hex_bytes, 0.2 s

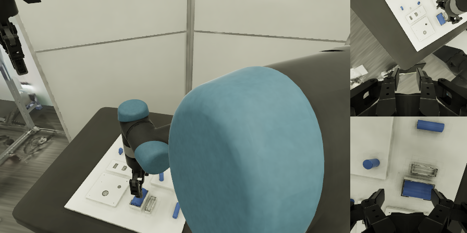R -104 629 487, 0 100 1, -14 1 -99, 77. L -365 236 523, -1 100 -1, 63 0 -78, 30. Camera 700, 0 60 80, 100 0 0

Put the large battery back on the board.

7BD88484A7FB7F4936195800800800800800800A60
